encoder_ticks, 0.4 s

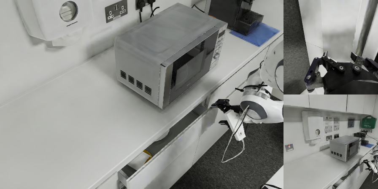R joints -6 24 -21 -138 129 140 -63, 510 -207 -106, 74 8 -67, 67 9 74, 88. Camera 93 579 848, 55 -44 -71, -62 -78 0
1982,2327,1805,478,3513,3646,1337,88

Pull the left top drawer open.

1982,2194,1773,336,3303,3818,1472,88
